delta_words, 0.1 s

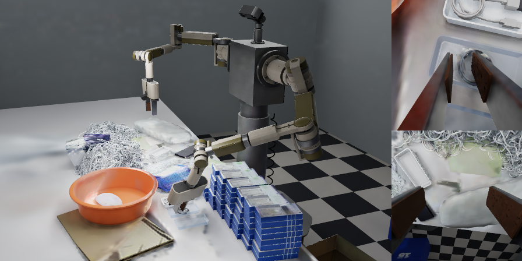R -246 669 2152, 1 100 -1, -47 1 88, 78. L -68 855 1430, -29 86 41, 82 1 57, 23. Camera 883, 0 34 94, 100 0 0

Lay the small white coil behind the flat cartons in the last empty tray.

R right 0 tipaway 0 open 1 L left 4 up 29 away 12 tipnear 1 ccw 1 open 3
